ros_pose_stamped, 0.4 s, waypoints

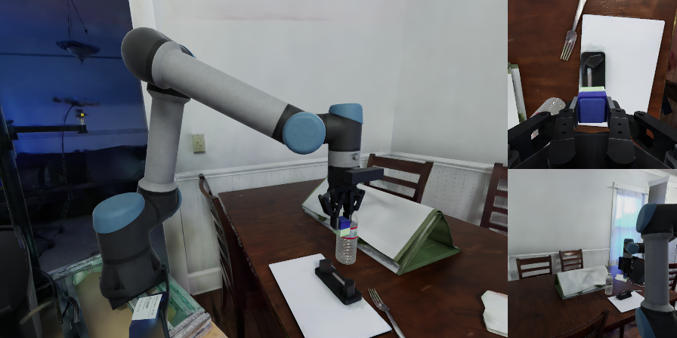R 409 -414 211, 0 0 -100, -89 46 0, 29. Camera -125 -614 485, 70 68 -22, 69 -73 -5
pose: {position: {x: 0.4094, y: -0.4142, z: 0.2111}, orientation: {x: 0.520, y: -0.854, z: 0.002, w: 0.001}}
gripper: {position: 0.0290}

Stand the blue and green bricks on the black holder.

pose: {position: {x: 0.4091, y: -0.4101, z: 0.0607}, orientation: {x: 0.521, y: -0.854, z: -0.001, w: 0.001}}
gripper: {position: 0.0002}
